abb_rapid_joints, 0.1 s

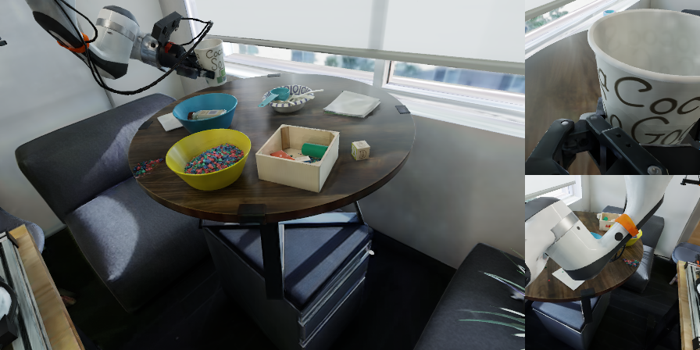R joints 18 42 17 -86 -86 99 -49, 731 170 116, 55 -76 -34, -83 -56 -8, 70. Camera 229 -579 370, 51 62 -60, 71 -70 -11
MoveAbsJ [18.4,42.3,16.8,-86.3,-86.0,99.0,-49.1], vmax, fine, tool0;
g_MoveTo 70.3;

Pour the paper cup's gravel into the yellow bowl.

MoveAbsJ [13.4,30.7,16.7,-99.8,-83.2,100.8,-27.2], vmax, fine, tool0;
g_MoveTo 69.8;
